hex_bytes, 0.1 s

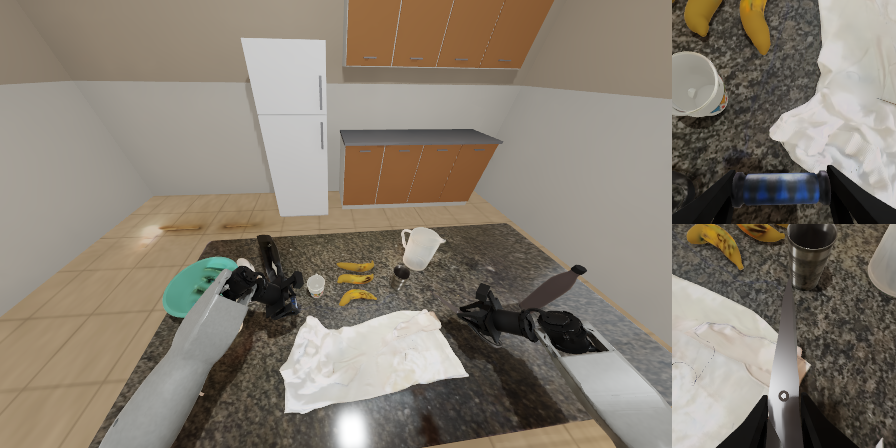R 408 591 275, -49 70 52, 72 0 69, 22. L -128 592 303, 54 83 16, 30 -1 -95, 58. Base. Camera 743, 1 64 77, 100 -1 0

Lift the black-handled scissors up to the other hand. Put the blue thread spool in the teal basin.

8797A383C8407EC7C1D5378677776381E8007E96EE800800800
